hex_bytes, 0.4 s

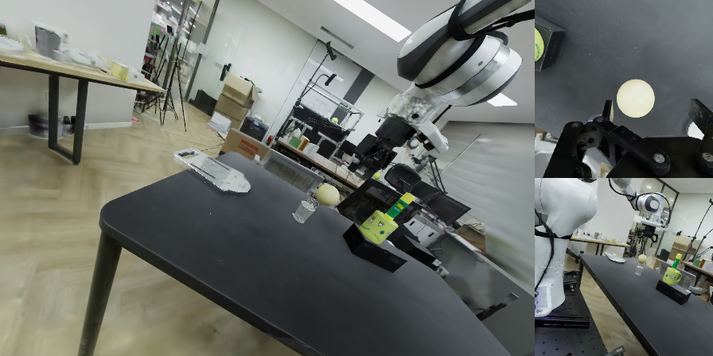R 330 46 461, 1 100 2, -90 1 -43, 84. Camera 306, 20 36 91, 88 -48 0

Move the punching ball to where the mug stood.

8048067FD8018087FF000
